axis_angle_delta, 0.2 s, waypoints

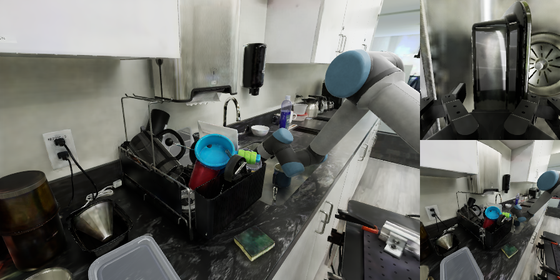R 790 -115 101, 66 0 -75, -75 0 -66, 70. Camera 282 675 588, 64 -68 -34, -73 -69 0

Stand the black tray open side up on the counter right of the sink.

position: -0.1 0.0 0.0; rotation: -0.40 -0.63 -0.67 0.2; gripper: 2.9
